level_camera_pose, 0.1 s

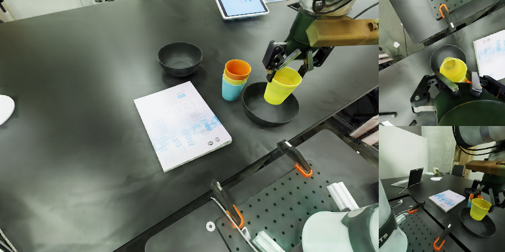R 257 320 385, 0 100 -1, -100 0 -9, 77. Camera 473, 2 82 58, 100 -2 0
R564580346500600499400500491077

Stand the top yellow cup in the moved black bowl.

R564581348500600500400500491037
